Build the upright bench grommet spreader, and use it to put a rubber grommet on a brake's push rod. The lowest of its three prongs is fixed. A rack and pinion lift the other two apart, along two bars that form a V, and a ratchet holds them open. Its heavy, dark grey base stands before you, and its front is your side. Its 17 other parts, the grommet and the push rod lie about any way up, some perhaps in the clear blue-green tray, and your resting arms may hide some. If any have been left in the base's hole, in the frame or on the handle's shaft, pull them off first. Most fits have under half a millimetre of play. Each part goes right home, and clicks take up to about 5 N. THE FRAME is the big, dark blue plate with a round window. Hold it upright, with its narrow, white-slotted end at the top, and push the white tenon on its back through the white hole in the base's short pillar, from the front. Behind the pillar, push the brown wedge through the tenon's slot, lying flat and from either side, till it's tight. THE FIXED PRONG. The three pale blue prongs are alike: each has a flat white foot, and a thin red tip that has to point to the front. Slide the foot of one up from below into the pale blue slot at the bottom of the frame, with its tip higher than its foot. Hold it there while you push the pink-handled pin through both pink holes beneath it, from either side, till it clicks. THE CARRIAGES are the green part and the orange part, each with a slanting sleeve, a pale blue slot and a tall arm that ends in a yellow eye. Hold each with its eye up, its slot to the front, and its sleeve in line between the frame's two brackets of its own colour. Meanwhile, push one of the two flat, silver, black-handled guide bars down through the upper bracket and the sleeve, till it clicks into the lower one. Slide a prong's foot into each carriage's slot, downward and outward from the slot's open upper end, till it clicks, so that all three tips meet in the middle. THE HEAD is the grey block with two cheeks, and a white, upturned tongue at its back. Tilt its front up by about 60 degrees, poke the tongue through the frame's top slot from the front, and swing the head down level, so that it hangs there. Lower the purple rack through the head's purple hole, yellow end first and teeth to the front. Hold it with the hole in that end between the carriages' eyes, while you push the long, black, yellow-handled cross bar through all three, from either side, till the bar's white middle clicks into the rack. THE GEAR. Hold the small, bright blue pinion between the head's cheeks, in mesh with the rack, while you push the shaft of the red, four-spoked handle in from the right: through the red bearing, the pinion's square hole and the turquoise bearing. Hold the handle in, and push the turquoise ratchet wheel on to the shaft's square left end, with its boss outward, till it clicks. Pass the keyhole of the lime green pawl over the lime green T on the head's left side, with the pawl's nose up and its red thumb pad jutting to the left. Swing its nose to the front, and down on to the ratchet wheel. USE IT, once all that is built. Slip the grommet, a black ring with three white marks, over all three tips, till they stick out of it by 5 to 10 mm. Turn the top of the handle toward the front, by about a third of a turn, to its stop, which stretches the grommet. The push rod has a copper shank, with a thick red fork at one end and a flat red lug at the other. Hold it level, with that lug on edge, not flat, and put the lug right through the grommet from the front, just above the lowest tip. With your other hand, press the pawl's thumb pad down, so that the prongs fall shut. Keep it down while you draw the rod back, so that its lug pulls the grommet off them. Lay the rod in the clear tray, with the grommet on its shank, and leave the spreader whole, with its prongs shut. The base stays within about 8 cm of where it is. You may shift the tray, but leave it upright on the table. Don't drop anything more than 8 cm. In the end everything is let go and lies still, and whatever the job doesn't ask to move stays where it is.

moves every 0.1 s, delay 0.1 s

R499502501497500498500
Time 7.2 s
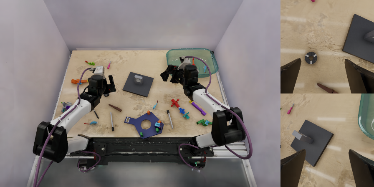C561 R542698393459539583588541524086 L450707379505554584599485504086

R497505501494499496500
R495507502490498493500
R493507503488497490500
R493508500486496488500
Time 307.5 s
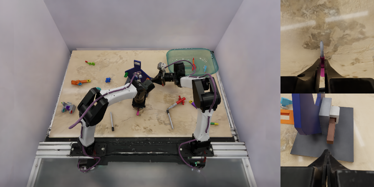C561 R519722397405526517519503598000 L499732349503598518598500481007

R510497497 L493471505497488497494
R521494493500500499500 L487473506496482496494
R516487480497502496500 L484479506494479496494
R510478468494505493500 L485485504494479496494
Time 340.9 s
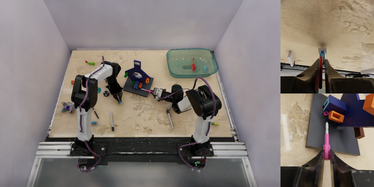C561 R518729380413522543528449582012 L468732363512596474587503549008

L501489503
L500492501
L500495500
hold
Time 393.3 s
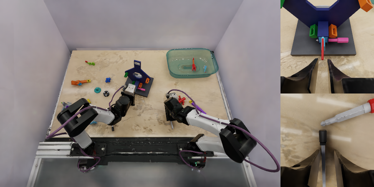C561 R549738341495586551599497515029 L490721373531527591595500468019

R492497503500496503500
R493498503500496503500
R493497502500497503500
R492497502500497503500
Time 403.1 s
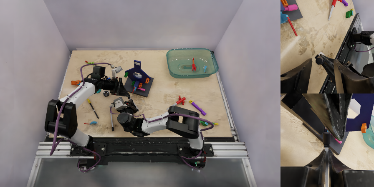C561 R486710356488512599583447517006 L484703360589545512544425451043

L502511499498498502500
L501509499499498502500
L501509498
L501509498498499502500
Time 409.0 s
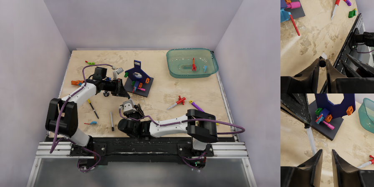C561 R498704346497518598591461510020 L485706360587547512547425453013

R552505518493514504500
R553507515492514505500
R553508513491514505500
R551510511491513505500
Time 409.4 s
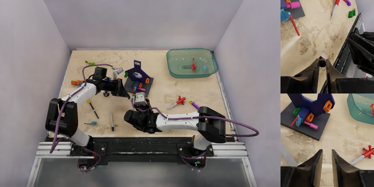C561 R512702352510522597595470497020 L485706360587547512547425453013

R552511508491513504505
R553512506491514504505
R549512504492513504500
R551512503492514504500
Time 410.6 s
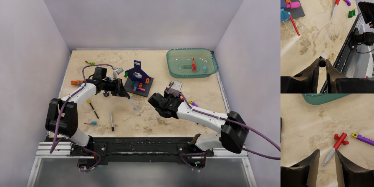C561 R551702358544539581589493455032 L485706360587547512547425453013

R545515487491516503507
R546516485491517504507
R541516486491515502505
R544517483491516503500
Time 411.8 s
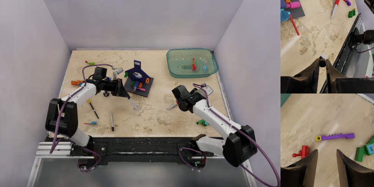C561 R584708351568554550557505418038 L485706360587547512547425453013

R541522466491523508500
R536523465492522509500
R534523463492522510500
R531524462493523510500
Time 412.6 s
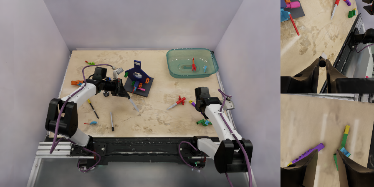C561 R606716336574566516512510401038 L485706360587547512547425453013

R511520473495513508500
R509517478495510507500
R505517484496506506500
R503516488496504505500
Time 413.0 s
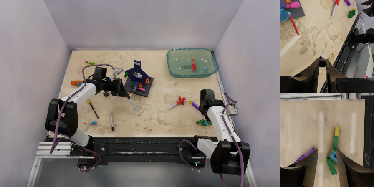C561 R610719331572569506499510400038 L485706360587547512547425453013

R503516489496504504500
R503515490496503504500
R503515491496502504500
R503516490495502504500
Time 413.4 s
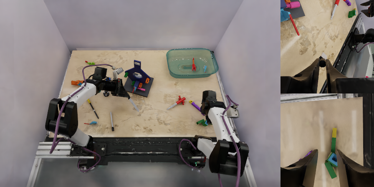C561 R611721329571571504494511401038 L485706360587547512547425453013

R503515490495501504500
R501513492495500503500
R500511493495500503500
R498509494495499503500
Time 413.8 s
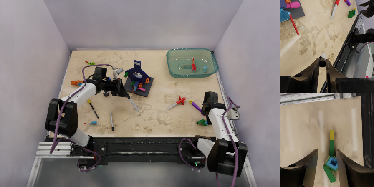C561 R613723328570571502491512401038 L485706360587547512547425453013

R498508493495499503500
R498508492494499503500
R498508492494499503500
R498507492494499503500
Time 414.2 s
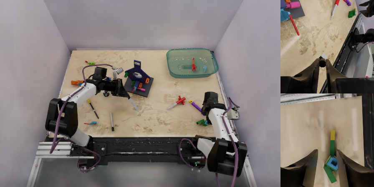C561 R613724328570572503492512401038 L485706360587547512547425453013

R499506494495499502500
R499504495497500501500
R499502496
R499501498
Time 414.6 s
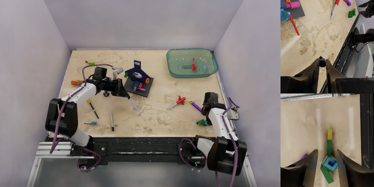C561 R613725327568573500492508401038 L485706360587547512547425453013

hold
hold
hold
hold
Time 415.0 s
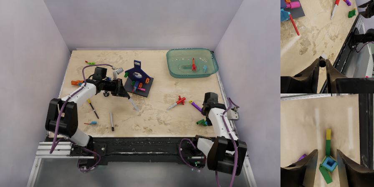C561 R612726327568573500492507401038 L485706360587547512547425453013

hold
hold
hold
R501503500500500504500
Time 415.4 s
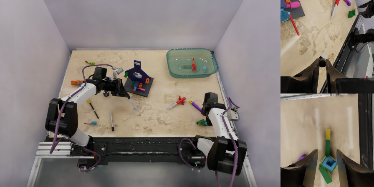C561 R612726326568573499492507401038 L485706360587547512547425453013

R501508499499501508500
R501512499500501513500
R501515502501500516500
R500513506503498515500
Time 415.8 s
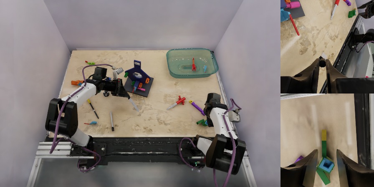C561 R613728324563578495487504401038 L485706360587547512547425453013

R498511509504496513500
R498510511504494510494
R500509510505495509494
R502510509504495507493
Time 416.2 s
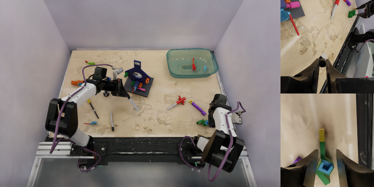C561 R613731324552585495485503401035 L485706360587547512547425453013

R504509509505496505500
R504509510504496503500
R505508510504496502500
R505506510504497501500
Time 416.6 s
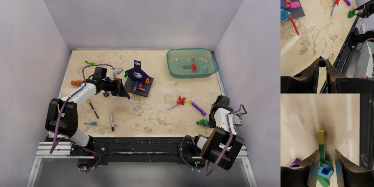C561 R613734324548588496486503401031 L485706360587547512547425453013

R505505509504497500500
R506504509504497500500
R506504508504497499500
R506504508503498499500
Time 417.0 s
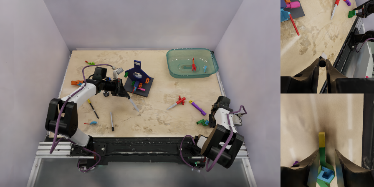C561 R614736324547588497486504401031 L485706360587547512547425453013

R505502508503498499500
R504501508503498499500
R504499508504498499500
R504499507504498499500
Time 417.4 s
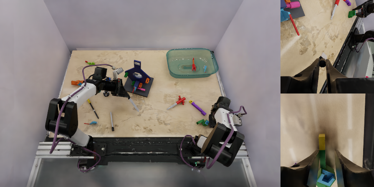C561 R615737325547588497486504401031 L485706360587547512547425453013

R503499507503498499500
R503499507503498500500
R503498506503498500500
R502498505
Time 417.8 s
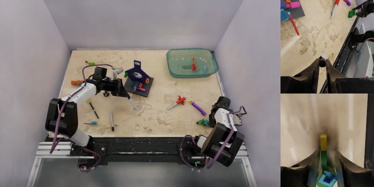C561 R615737325547588499487505401031 L485706360587547512547425453013

R501499503
R500499502
hold
hold
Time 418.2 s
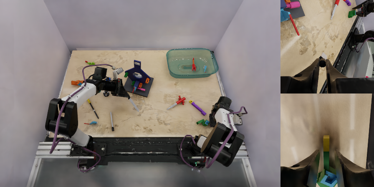C561 R615737326547588500488507401031 L485706360587547512547425453013

hold
R500499500500500499469
R500499500500500499469
R500499500500500499481
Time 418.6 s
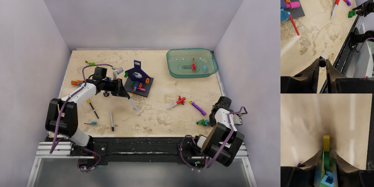C561 R615737326547588501488507401015 L485706360587547512547425453013

R500500499500501500491
R501500499500501500491
R501500499500501500491
R500495499
R500489500
R500484499
R500480500
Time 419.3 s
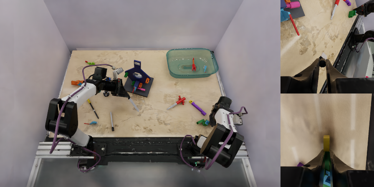C561 R615736326547588501489507401010 L485706360587547512547425453013

R501482501
R500488501
R500493499
R500495499
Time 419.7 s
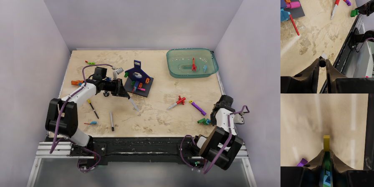C561 R615733326547588501489508401010 L485706360587547512547425453013

R501495501
R501495502
R501495502
R501497501
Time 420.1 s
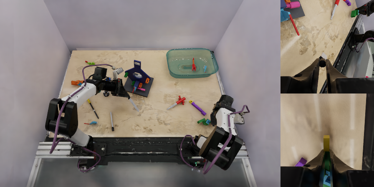C561 R615732326547588501489507401010 L485706360587547512547425453013

hold
hold
hold
hold
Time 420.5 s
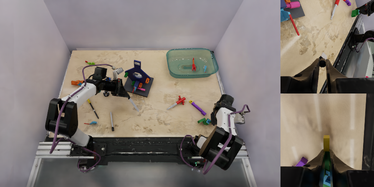C561 R615732326547588501488507401010 L485706360587547512547425453013

hold
R500489500
R500479501500499500491
R491470501501493499491
R482467500501486499491
R471479499499479500491
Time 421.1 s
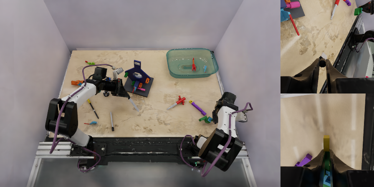C561 R615725328548588503490509401010 L485706360587547512547425453013

R465490501497474501491
R462506506496472502491
R461515511496471503491
R460524514496472503491
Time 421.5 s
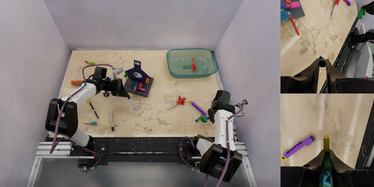C561 R606720330547587516513510401010 L485706360587547512547425453013

R461530515496474502491
R469526516498480501491
R471529516499482501491
R471531516501484501491
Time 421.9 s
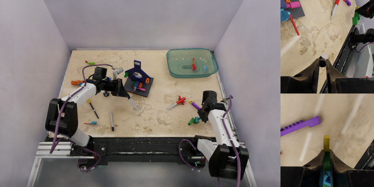C561 R595726333541589522538506408010 L485706360587547512547425453013

R477527512501487501491
R485522509502492501491
R494517507503497501491
R496515505503499501491
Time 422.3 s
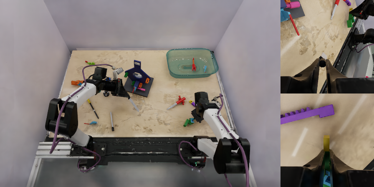C561 R589733336538589526549505413010 L485706360587547512547425453013

R496514502
R496512502
R497511502
R497510500
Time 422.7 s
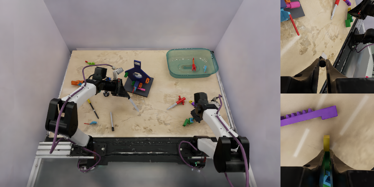C561 R589735337537589527549506413010 L485706360587547512547425453013

R497509499
R497508499
R497508499
R497508498500498500515
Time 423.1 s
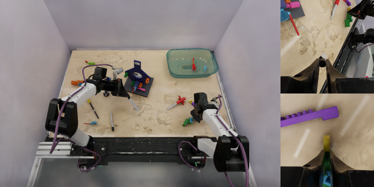C561 R589735337537588528549507413010 L485706360587547512547425453013

R497507498499498500515
R498503500500499500513
hold
hold
